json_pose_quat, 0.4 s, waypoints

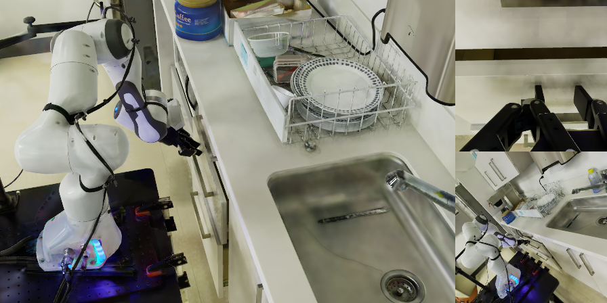R 464 -379 -226, -2 -75 -66, -100 4 -1, 40. Camera -1024 -94 1139, 71 -19 -67, -26 -97 0
{"arm": {"position": [0.464, -0.379, -0.226], "rotation": [0.293, 0.628, -0.660, 0.289], "gripper": 0.040}}

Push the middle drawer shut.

{"arm": {"position": [0.470, -0.406, -0.232], "rotation": [0.300, 0.638, -0.644, 0.297], "gripper": 0.039}}
